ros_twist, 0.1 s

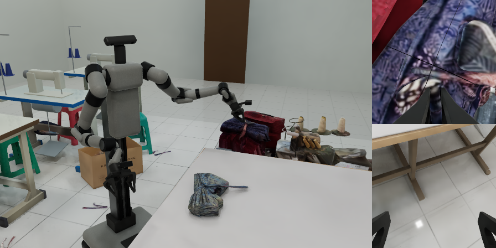R 486 -280 150, 76 -10 -64, 3 -98 18, 89. L 324 690 212, 43 31 -85, 58 -81 -1, 11. Base. Camera 1611 -893 922, -71 61 -34, 65 76 0

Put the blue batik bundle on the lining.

right_twist: {linear: {x: 0.000, y: 0.000, z: 0.000}, angular: {x: 0.00, y: 0.00, z: 0.00}}
right_gripper: {position: 0.089}
left_twist: {linear: {x: 0.002, y: 0.000, z: 0.027}, angular: {x: 0.03, y: -0.05, z: 0.00}}
left_gripper: {position: 0.000}
cmd_vel: {linear: {x: 0.000, y: 0.000}, angular: {z: 0.00}}
